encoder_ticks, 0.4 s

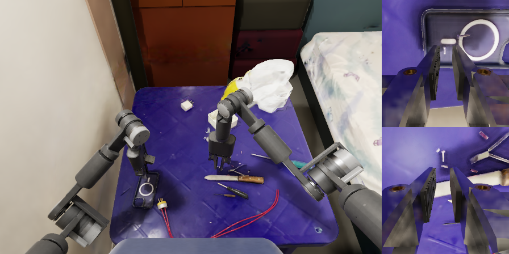R joints -33 95 49 -61 33 109 54, 524 -85 53, 0 0 -100, -24 -97 0, 15. L joints 36 94 -47 -77 -37 118 45, 497 207 48, -1 0 -100, -99 11 0, 14. Camera 12 -4 957, 62 3 -79, 0 -100 -3
1672,3129,2610,1357,2419,3283,2661,15,2457,3122,1517,1170,1629,3394,2562,14

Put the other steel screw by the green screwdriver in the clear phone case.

1672,3129,2610,1357,2419,3283,2661,16,2456,3120,1510,1157,1631,3407,2562,16
